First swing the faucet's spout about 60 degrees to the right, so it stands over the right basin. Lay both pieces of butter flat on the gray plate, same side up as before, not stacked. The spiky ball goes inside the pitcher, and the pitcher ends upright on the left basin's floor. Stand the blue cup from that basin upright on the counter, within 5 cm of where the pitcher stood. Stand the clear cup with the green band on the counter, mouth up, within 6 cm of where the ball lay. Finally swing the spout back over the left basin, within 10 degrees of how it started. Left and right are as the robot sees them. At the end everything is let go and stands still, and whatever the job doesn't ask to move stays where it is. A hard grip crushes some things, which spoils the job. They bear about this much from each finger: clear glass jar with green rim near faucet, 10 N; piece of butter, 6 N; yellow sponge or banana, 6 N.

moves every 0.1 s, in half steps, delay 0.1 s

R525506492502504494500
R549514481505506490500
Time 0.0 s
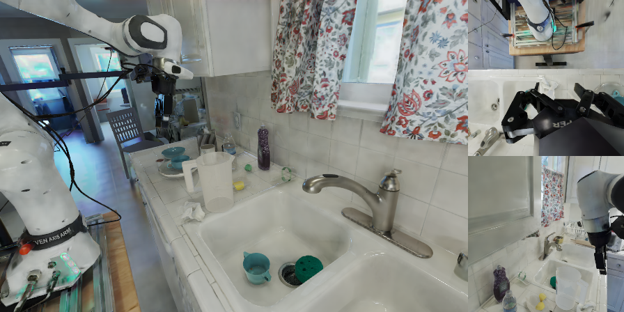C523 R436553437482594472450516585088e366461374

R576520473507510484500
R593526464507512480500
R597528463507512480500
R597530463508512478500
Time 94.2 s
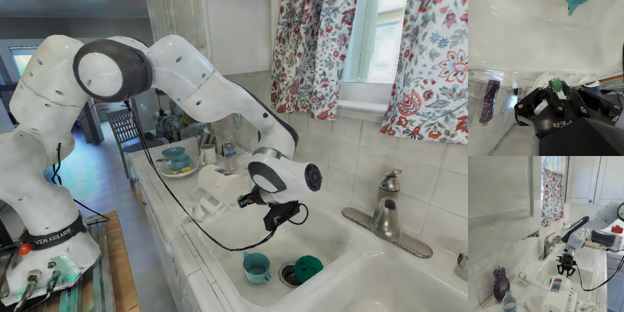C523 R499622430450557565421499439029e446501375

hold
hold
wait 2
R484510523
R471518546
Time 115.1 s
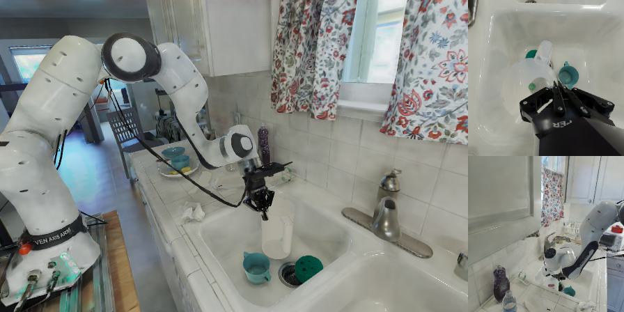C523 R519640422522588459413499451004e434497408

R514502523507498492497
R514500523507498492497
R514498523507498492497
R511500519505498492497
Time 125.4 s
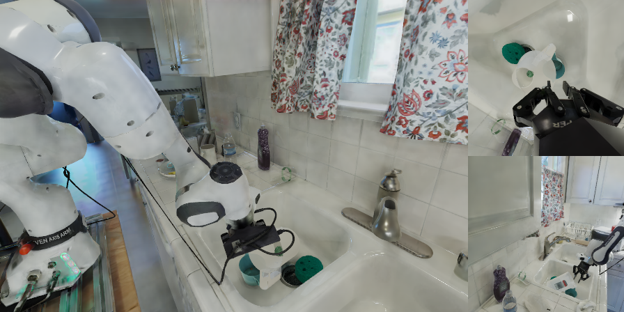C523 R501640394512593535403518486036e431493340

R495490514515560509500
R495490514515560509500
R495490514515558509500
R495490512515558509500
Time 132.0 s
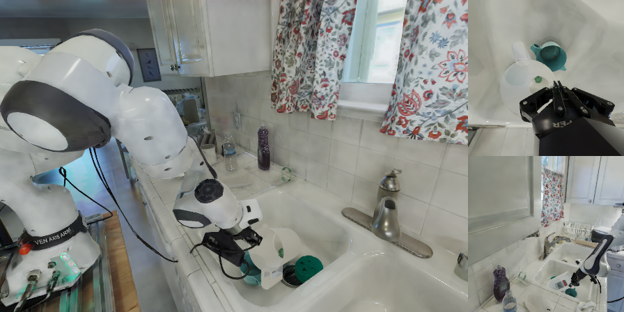C523 R505651406529587540422498563004e442507343

hold
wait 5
R507490511494500506497
R513480519487500509497
R520470529479498515497
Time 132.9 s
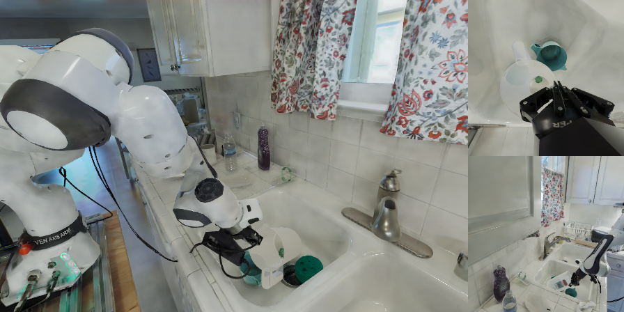C523 R505650406529588538422498563003e442504348

R526460536473496520497
R533454538468496522497
R538448537469496520497
R538448533469494520497
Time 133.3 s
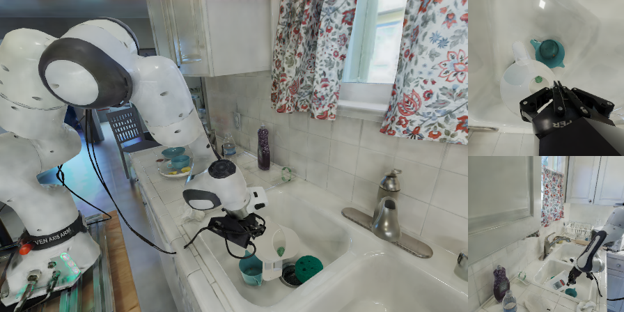C523 R508645412520594527420500560003e440495366

R536456527471494520497
R531468518473496520497
R529476514473496518497
R520492503479498515497
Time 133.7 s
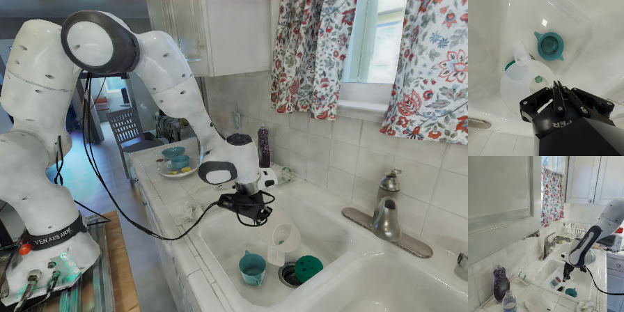C523 R512638418511598515418501557003e436488384

R514502495485498509497
R509510489491500507497
R505512484494500506497
R503514484494502506497
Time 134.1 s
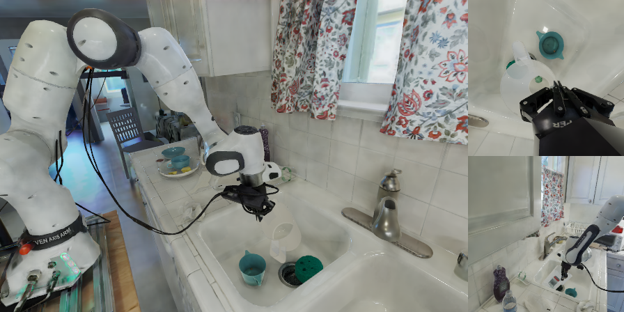C523 R514636419509599512417501556003e434487389

R505512488496500506497
R504512494
R506510500
R504510502
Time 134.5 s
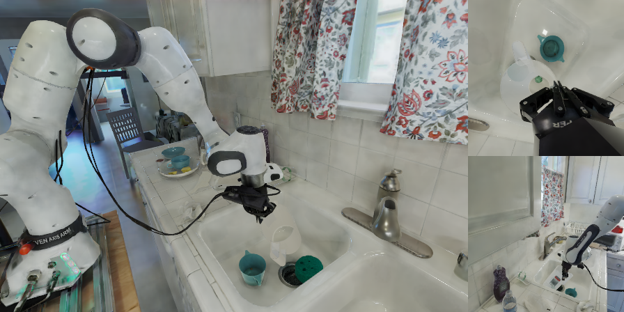C523 R514637417507599510417500556003e435488389

R502508502
R502506502
hold
hold
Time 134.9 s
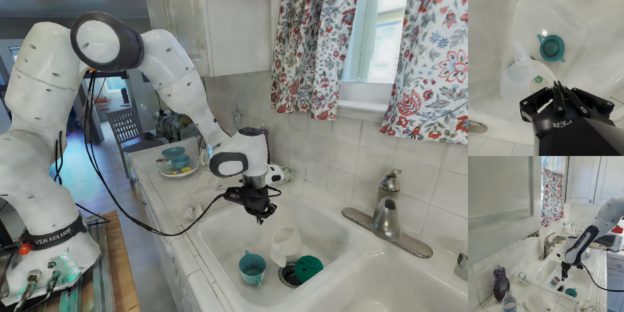C523 R514638417507599510417500556003e435489389

hold
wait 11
R502494504494494502497
R505490508488486505497
R513484515477478508497
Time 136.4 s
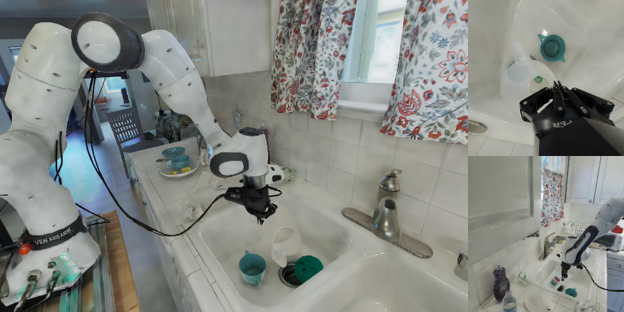C523 R514638417506600508416501554003e435489390

R519480521473472510497
R524480526469468510497
R528482526469468512497
R528490524467466512497
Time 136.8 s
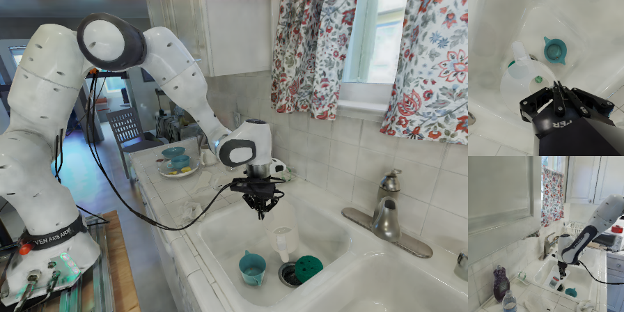C523 R515634420501600496409503541003e434489395

R529500522467466510497
R525510522467464508497
R521518521470462506497
R515522521470460504497
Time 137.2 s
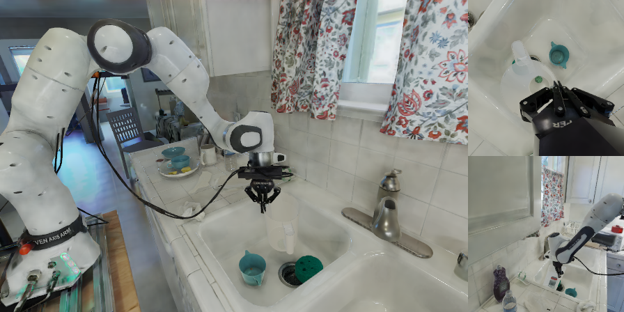C523 R518631423499598478402504521003e433492402

R513522521470460504497
R510526523470458504497
R508528525470460504497
R509526519478470502497
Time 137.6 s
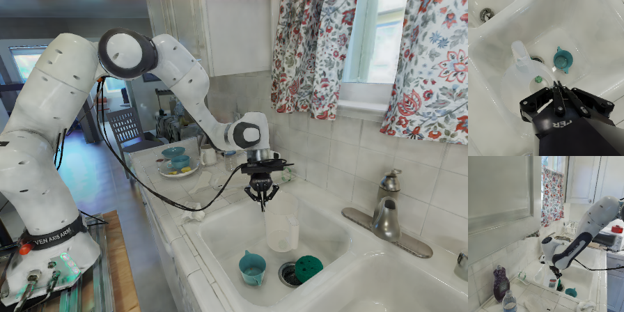C523 R518633426504593464400505502003e433496408

R507528515484478503497
R507528509488484503497
R508528505488486501497
R508530505488488501497
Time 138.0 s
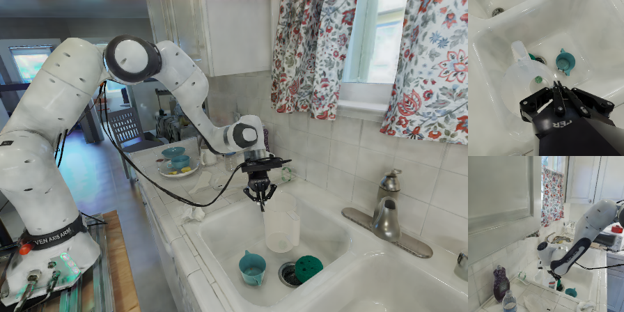C523 R518635428508591458400505493003e433498413

R505530508490488501497
R503530510490490501497
R503524508492492501497
R504520504494494502497
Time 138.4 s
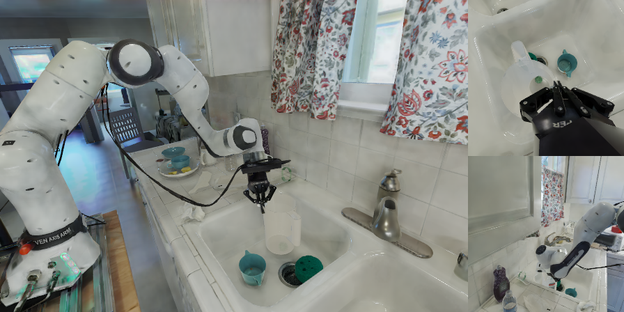C523 R518637429510589456401505488003e433500414

R506516502
R506512502
R504512502
R504512502
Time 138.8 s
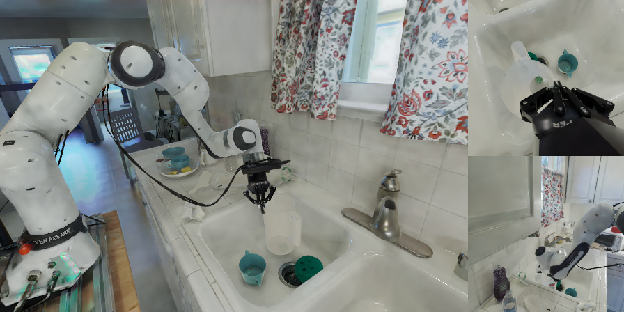C523 R518638429510589455401505487003e433501415

R502512502
R502510502
R502506502
hold
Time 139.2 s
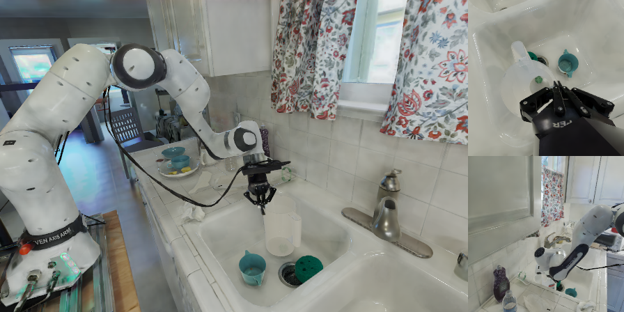C523 R518639430510588454401504486003e433503416

hold
hold
hold
hold
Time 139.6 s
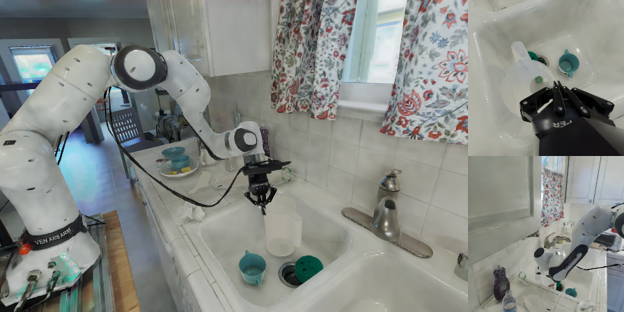C523 R519639430510588454401504486003e434503416

R496498500
R496498500
R496498500
R496498500
R496498500
R496498500
R496498500
R496498500
R496498500
R496498500
R496498500
R496504498
R496510498
R496514498
R496518500
R498524500
R500524502
R502528502
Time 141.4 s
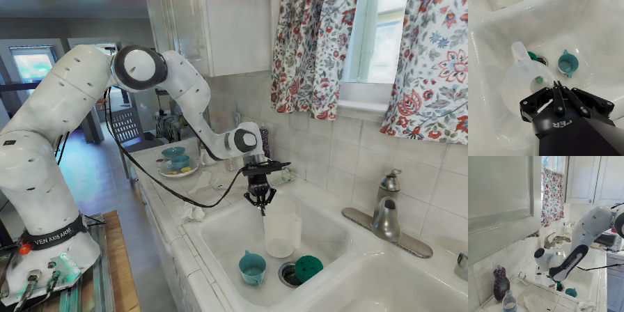C523 R518640429510588453401504486003e434503416

R504532504
R506532504
R508528507
R500500500500500500497
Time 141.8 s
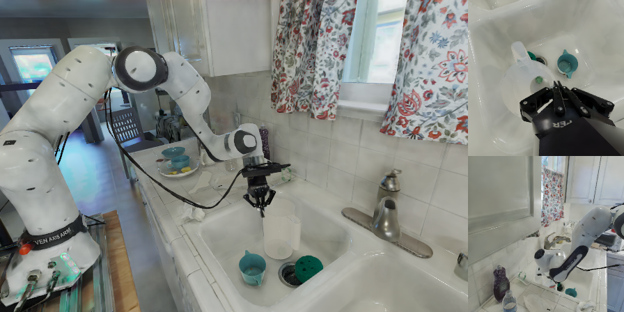C523 R517641429509588453401503486003e434504416

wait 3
R500500500500500500533
R500500500500500500533
R500500500500500500531
R500502500500500500521
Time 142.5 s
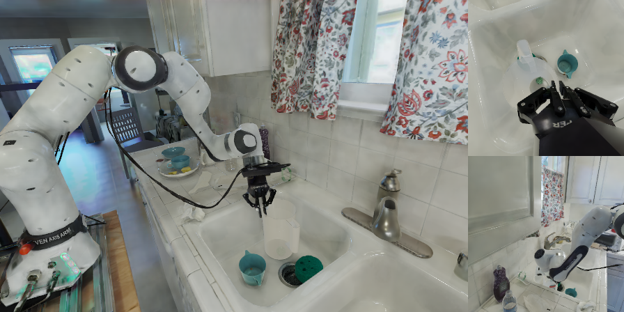C523 R518641429509588453401503486025e434504416

R498504500500500500512
R498504500
R498504500
R498504500
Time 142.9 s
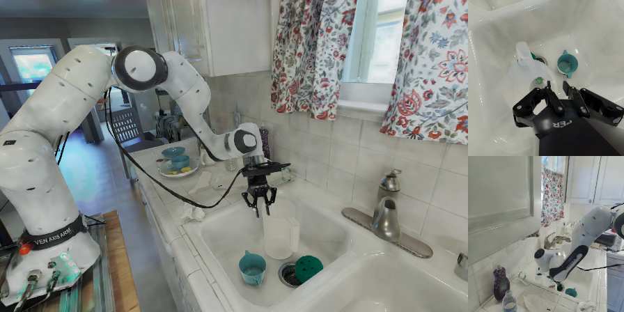C523 R517641429509588453401503486036e434503416

R498504500
R500504500
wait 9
R500476500
R502450500
R500414500
R498384500
R491386479508510503500
R483402457516518505500
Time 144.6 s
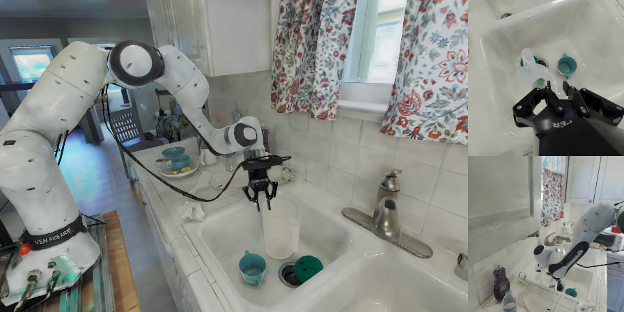C523 R519630429510587452401505488036e432498413

R475442432526528508500
R468474416531534510500
R468498414535536508500
R472508420540536507500
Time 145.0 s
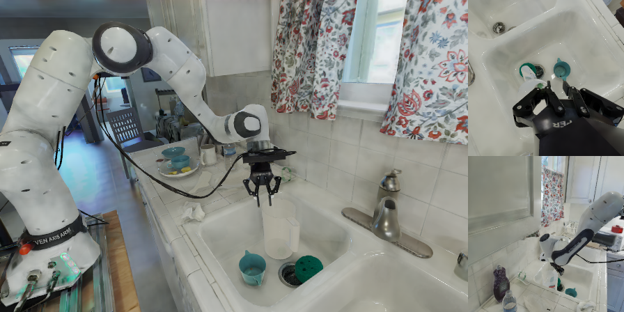C523 R518624417500592461400502505036e431491405

R473512428540536505500
R477512432540538503500
R480524438540538501500
R484534443538538501500
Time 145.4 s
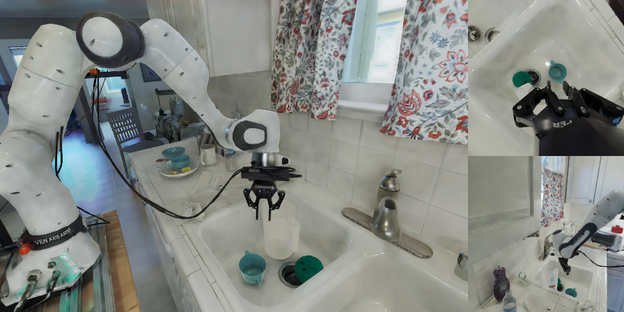C523 R515628404490597478403496526036e433489394

R489552453536536501500
R497568462534534500500
R504566476528526498500
R509576483524522498500
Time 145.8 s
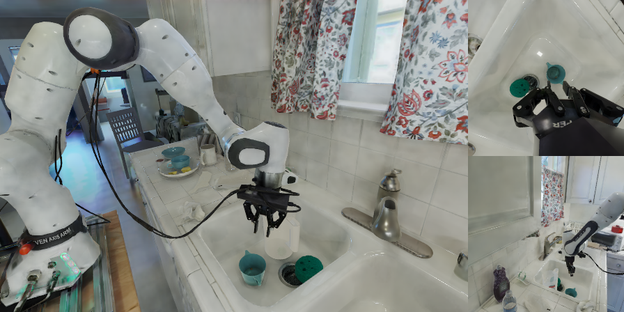C523 R513634396486599494409489541036e436489387

R513578489522520498500
R517574493520518497500
R523566494518516495500
R526548496514512495500
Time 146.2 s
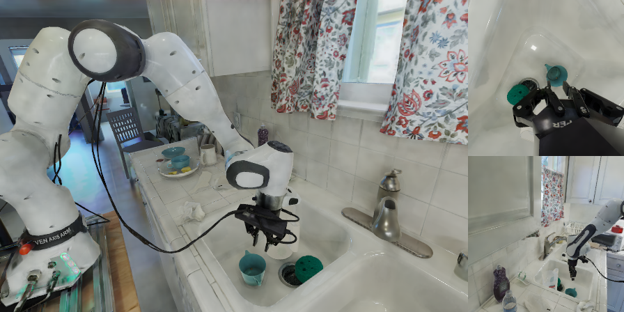C523 R511646393484599506415483550036e441495381

R528540498512508495500
R528532500510508495500
R528530500508506495500
R526528500508506495500
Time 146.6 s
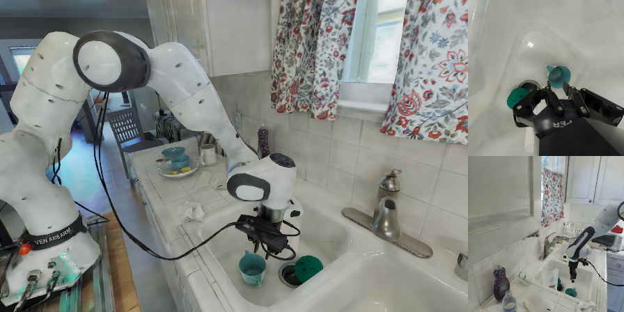C523 R512650392484598510418481554036e444499378

R524528498508504495500
R524528498508504495500
R524528496509504493500
R524524498507504492500
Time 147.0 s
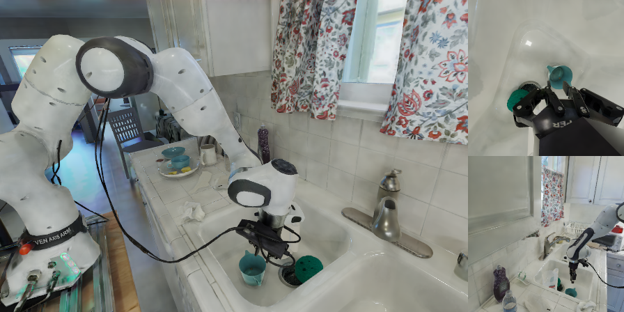C523 R512653392484598513419479555036e445501377

R524518498506504494500
R522512500504502494500
R522508502504500494500
R522506502504500494500
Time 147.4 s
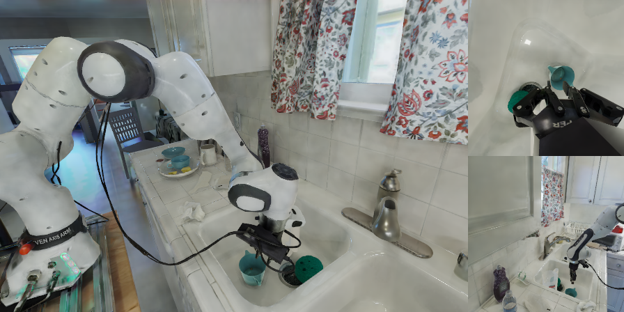C523 R512655391484598514420479556036e446502376

R520506501504500494500
R518508499502500494500
R512508499
R506506498
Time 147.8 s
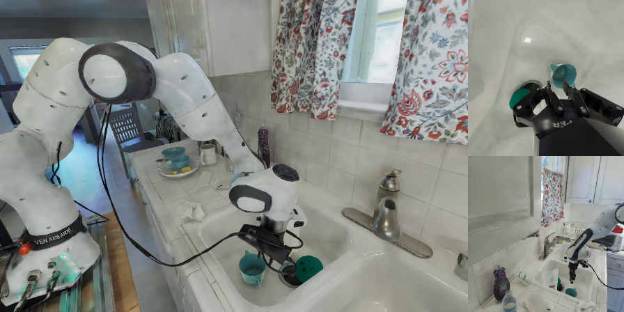C523 R515656392486598516420480556036e447503376

hold
hold
hold
hold
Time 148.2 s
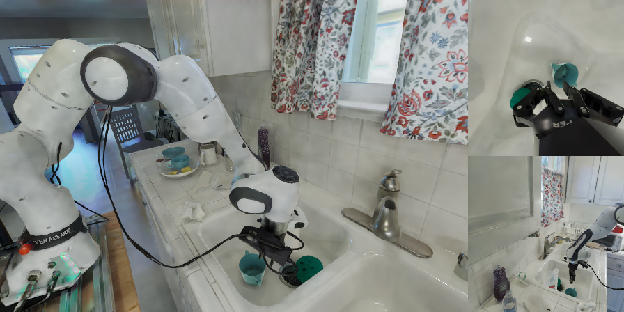C523 R515656392487598515419480556036e447504376

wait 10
R498496500
R498496502
R498496500
R498496500
hold
hold
hold
R496500500
R496500500
R496500500
R490524503
R487548507
R485568511
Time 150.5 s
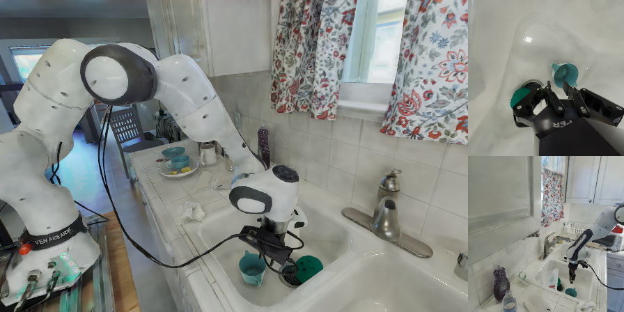C523 R515656391487598515419480556036e447504376

R491580513
R497580514
R503572514
R511560515
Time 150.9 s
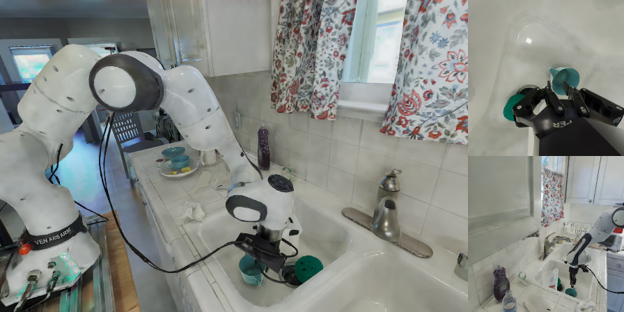C523 R510665392485598514419480556036e449508377

R517550513
R519542513
R519540513
R519540513
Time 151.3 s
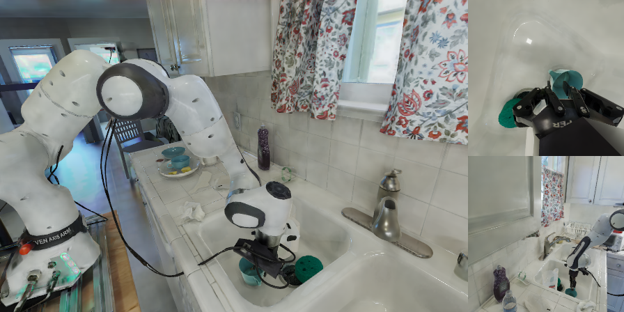C523 R510669393485598514419480556036e451511377

R517540513
R517540513
R517534513
R519528511
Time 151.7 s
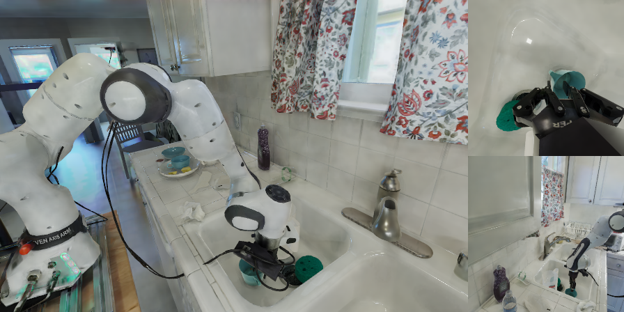C523 R509672393485598514419480556036e451514377

R519524511
R519520511
R517520509
R517520509
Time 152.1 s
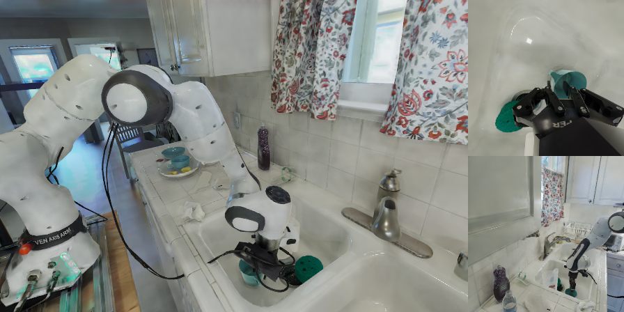C523 R510673393486598514419480556036e452515378

R515520509
R512516505
R506510502
hold
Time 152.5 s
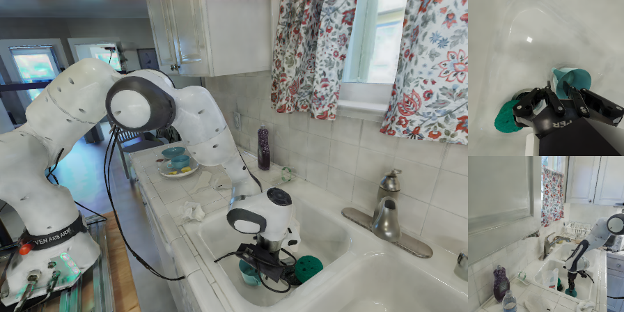C523 R512676395487598515419480556036e453517378

R500496498
R500494498
R498494498
R496494500
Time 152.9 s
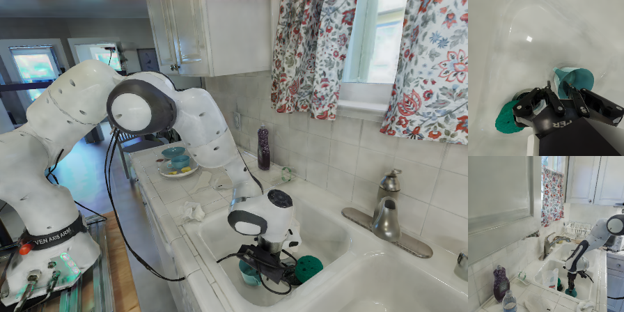C523 R512676395487598516420480556036e453518377

R496494500
R496494500
R496494500
R496494498
R496494498
R496494498
R494494498
R494496498
R492496499
R492498499
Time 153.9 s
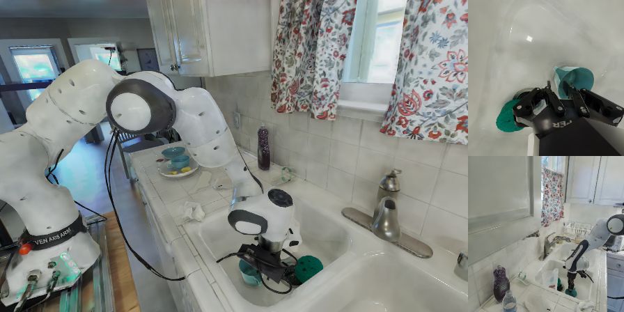C523 R513675395487598516419481556036e453518377

R494498500
R496500500
hold
hold
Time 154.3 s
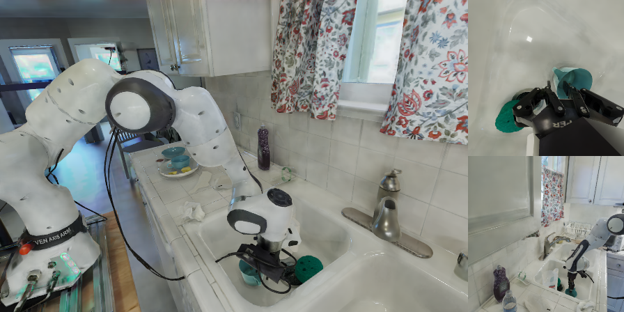C523 R512675395487598515419480556036e453517377

R500500500500500502464
R500500500500500500464
R500500500500500500467
R500500500500500500477
